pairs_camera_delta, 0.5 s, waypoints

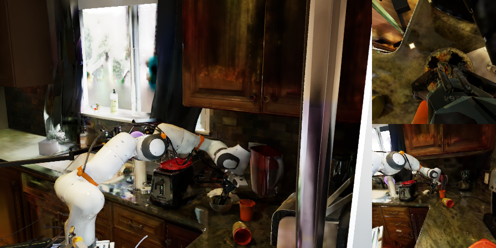R 168 419 1750, -34 90 28, 22 -21 95, 26. Camera 810, 0 -98 -22

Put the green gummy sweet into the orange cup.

position x=-2 y=-21 z=-5 rotation rx=-0.4 ry=+0.4 rz=-1.9 grip=-2
